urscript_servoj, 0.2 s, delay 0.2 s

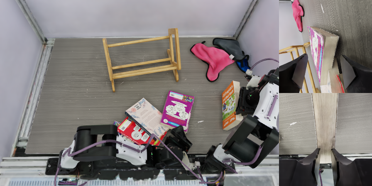R joints -38 79 65 -68 -13 -26, 194 -426 134, 26 9 -96, -17 -98 -13, 21. L joints -90 119 60 28 -37 61, 126 -174 54, 60 -68 -43, -40 21 -89, 65. Camera -173 -11 966, 49 1 -87, -1 -100 -2
servoj([-0.6666, 1.3828, 1.1423, -1.1821, -0.2254, -0.4560]) # right
rq_move(194) # right
servoj([-1.5725, 2.0851, 1.0447, 0.4945, -0.6435, 1.0701]) # left
rq_move(68) # left

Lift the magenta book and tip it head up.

servoj([-0.5940, 1.3669, 1.1487, -1.1181, -0.1049, -0.4163]) # right
rq_move(255) # right
servoj([-1.5293, 2.1311, 1.0610, 0.5334, -0.5824, 1.1343]) # left
rq_move(66) # left
